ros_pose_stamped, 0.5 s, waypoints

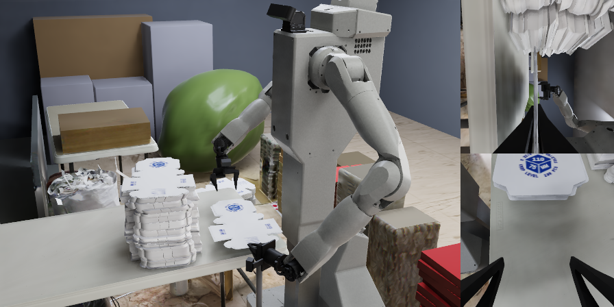R 268 -264 83, 10 70 -71, 99 -16 -2, 84. L 350 228 72, 37 -93 0, 0 0 100, 5. Camera 969 1695 1009, -32 -88 -34, -94 35 0
right_pose: {position: {x: 0.2678, y: -0.2637, z: 0.0832}, orientation: {x: -0.706, y: -0.597, z: -0.283, w: 0.252}}
right_gripper: {position: 0.0843}
left_pose: {position: {x: 0.3498, y: 0.2280, z: 0.0719}, orientation: {x: 0.695, y: 0.135, z: 0.131, w: 0.694}}
left_gripper: {position: 0.0051}

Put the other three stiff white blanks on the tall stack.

right_gripper: {position: 0.0838}
left_pose: {position: {x: 0.3539, y: 0.2290, z: 0.2535}, orientation: {x: 0.692, y: 0.135, z: 0.137, w: 0.696}}
left_gripper: {position: 0.0000}
